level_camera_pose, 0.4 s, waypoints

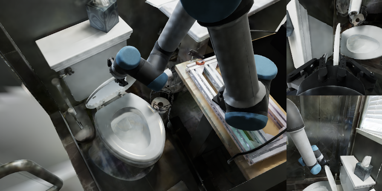R -130 745 598, -29 86 42, 50 51 -70, 42. Camera 1162, 0 84 55, 100 0 0
R467686399471586542550551430042

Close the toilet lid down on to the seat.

R489706369460572557541570441037
